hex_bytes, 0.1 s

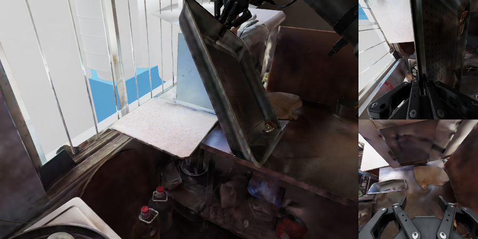R 700 318 1087, -33 89 31, 69 0 73, 88. L 129 158 781, -46 85 -25, 74 22 -64, 14. Camera 684, 0 53 85, 100 0 0

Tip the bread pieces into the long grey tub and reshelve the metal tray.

80080080080080080000081580982E81785D7EEFFF
